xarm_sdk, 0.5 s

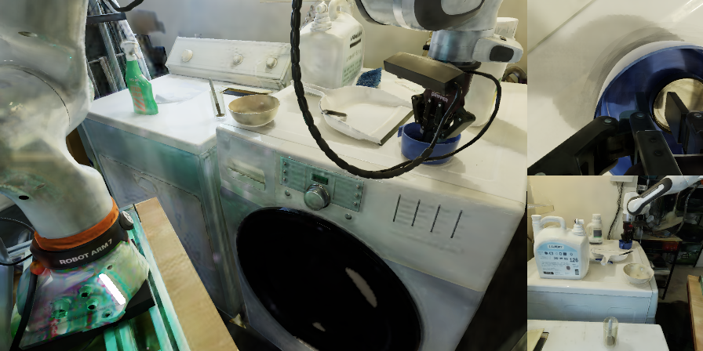R 640 -168 28, -1 2 -100, 23 97 1, 20. Camera 87 -485 347, 38 74 -56, 86 -50 -7
arm.set_servo_cartesian([639.8, -167.6, 28.1, 179.3, -0.9, 166.9])
arm.set_gripper_position(193)

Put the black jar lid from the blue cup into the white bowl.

arm.set_servo_cartesian([643.0, -168.9, 18.0, 179.6, 0.2, 165.9])
arm.set_gripper_position(1)
